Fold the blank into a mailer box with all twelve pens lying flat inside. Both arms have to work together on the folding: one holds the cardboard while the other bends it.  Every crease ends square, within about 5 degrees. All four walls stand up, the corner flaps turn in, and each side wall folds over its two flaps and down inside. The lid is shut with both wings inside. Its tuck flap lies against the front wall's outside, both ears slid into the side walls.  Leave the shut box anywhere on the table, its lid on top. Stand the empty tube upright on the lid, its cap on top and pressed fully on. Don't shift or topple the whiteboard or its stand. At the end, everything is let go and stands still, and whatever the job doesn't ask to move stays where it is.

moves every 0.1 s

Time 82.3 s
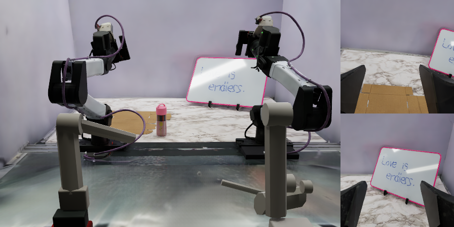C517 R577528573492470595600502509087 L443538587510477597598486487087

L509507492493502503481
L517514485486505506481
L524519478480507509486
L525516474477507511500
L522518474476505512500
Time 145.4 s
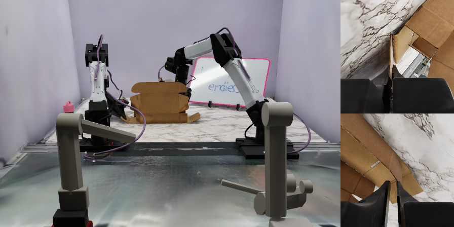C517 R509606607487599506562503578009 L447614599578559477560420497001

R502513489489528486500
R501512489489528486500
R499513491491529489500
R497514493493529491500
R496514494495530494500
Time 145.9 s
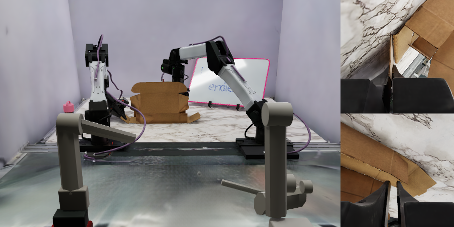C517 R507606608495600500584504554009 L447614599578559477560420497001

R494513498498530496500
R494514499499531496500
R495514501500531497500
R496514503500531496500
R497514504500531496500
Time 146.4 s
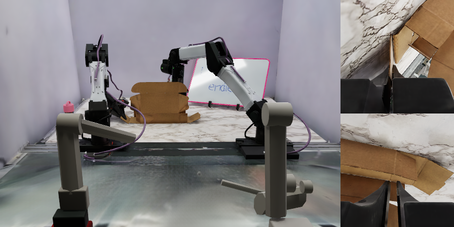C517 R505606608494600501597506522009 L447614599578559477560420497001

R497513503499528497506
R497511503498525498506
R496498504499513505505
R495485505501502511500
R501486507503497519500
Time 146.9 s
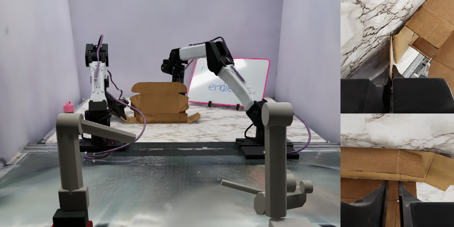C517 R504605608490600500599510504014 L447614599578559477560420497001

R508487510506495525500
R515492510507496528500
R515497512508496529500
R510504508508496529486
R506508502507495528486
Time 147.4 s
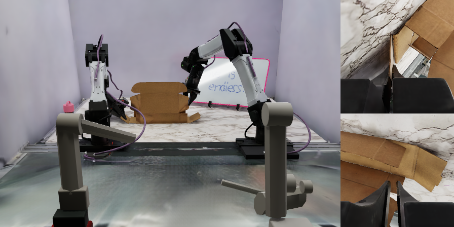C517 R515603606464593500593536503005 L447614599578559477560420497001

R502508497506495528491
R500505496506495528500
R501504496507495528500
R502503495507495528500
R501503491506497528500
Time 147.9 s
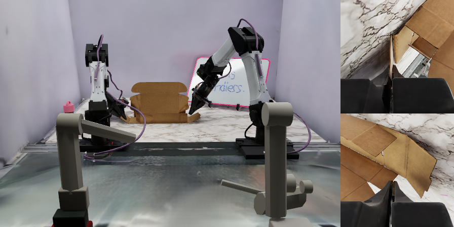C517 R521607599440580500580560503000 L447614599578559477560420497001

R500502487505499528500
R494503478505500525500
R488503472506500523500
R485499481506500518500
R474501494505501513500
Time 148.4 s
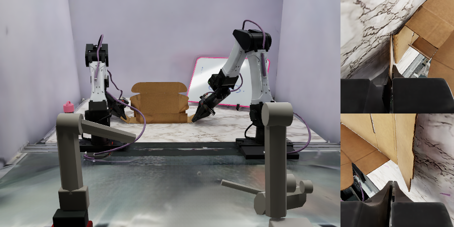C517 R524611588424565502565576500000 L447614599578559477560420497001

R463505504503501509500
R472509506500497504500
R488517505495494500500
R499518519495497496500
R500513530497498496500
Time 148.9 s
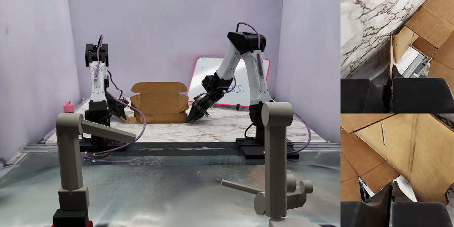C517 R517613591423563500563577502000 L447614599578559477560420497001

R495510533497502493500
R490511532495504490500
R484513521497502487500
R481515512499500485500
R498513496496496483500
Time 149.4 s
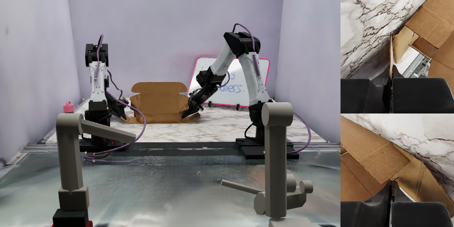C517 R512612602428570502570572501000 L447614599578559477560420497001

R518511488494493481500
R531504492491495476500
R533497495491497472500
R525488501493499471500
R518486501493500470500
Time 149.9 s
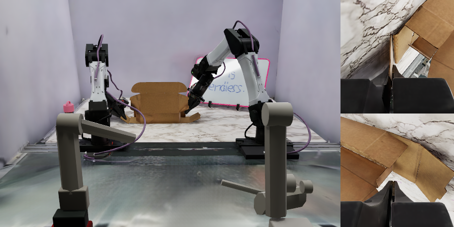C517 R516605603446584497584554500000 L447614599578559477560420497001

R515490498493501469500
R510493494493501467500
R506498491493501467500
R505499492494501468500
R507504493496502467540
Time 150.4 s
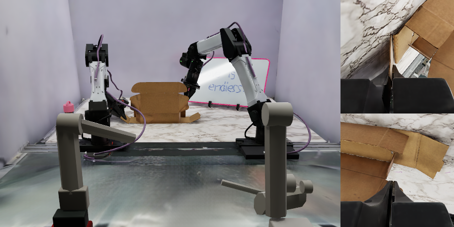C517 R514596605472596496596528501003 L447614599578559477560420497001

R510508491496503464540
R505513493498502471536
R500515495498501479505
R498516496499500487500
R497514500500500491500
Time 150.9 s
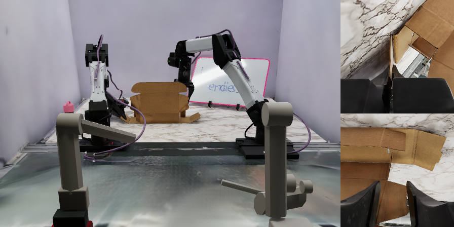C517 R510597604491600497600509500042 L447614599578559477560420497001

R495514502501499493500
R493514503501499494500
R492515503501499495500
R492515502500499495500
R492515502501499495500
